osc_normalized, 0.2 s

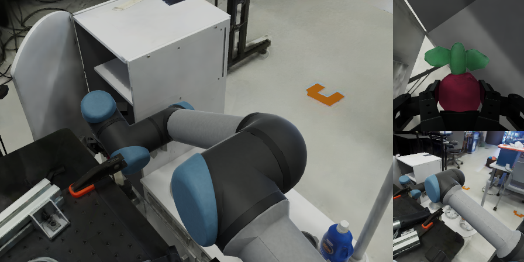R 914 107 22, 30 -20 -93, -55 -83 0, 51. Camera 118 403 914, 58 -41 -70, -58 -81 0

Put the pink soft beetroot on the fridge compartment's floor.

[0.018, -0.070, -0.008, -0.017, -0.023, -0.072, 0.75]
